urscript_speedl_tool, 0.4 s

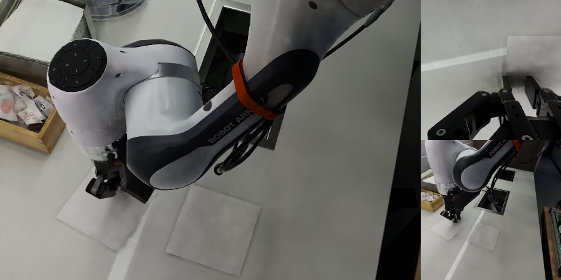R -141 892 361, 3 100 0, -49 2 -87, 24. Camera 907, 0 90 44, 100 0 0

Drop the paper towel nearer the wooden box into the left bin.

speedl(in_tool([-0.002, -0.009, -0.026, 0.01, -0.01, 0.00]), a=5)
rq_move(255)
